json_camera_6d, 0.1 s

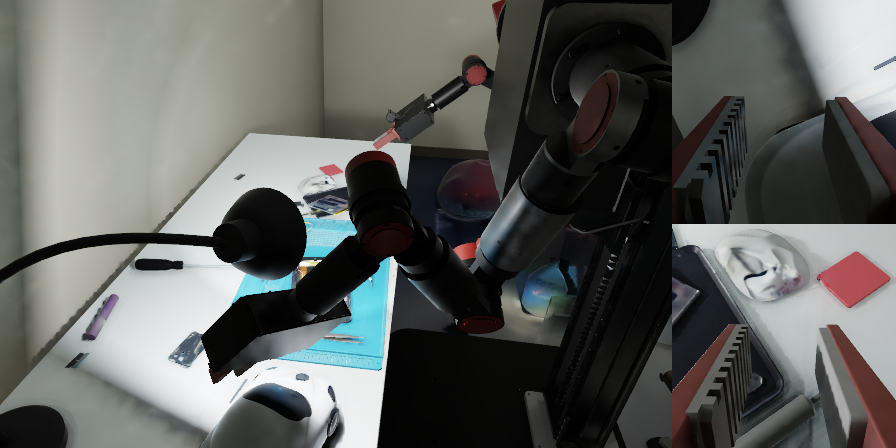R 117 -220 1255, -76 49 43, 15 -52 84, 23. L -133 180 580, -61 59 54, 66 0 75, 26. Camera 608, 0 -85 -53
{"right": {"position": [0.117, -0.220, 1.255], "rotation": [-0.634, -0.704, -0.318, 0.150, -0.516, 0.843], "gripper": 0.023}, "left": {"position": [-0.133, 0.180, 0.580], "rotation": [-0.437, -0.811, 0.390, 0.662, 0.003, 0.749], "gripper": 0.026}}

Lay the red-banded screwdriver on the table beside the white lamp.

{"right": {"position": [0.117, -0.220, 1.255], "rotation": [-0.635, -0.704, -0.319, 0.150, -0.517, 0.843], "gripper": 0.022}, "left": {"position": [-0.126, 0.190, 0.575], "rotation": [-0.388, -0.819, 0.423, 0.720, 0.017, 0.694], "gripper": 0.024}}
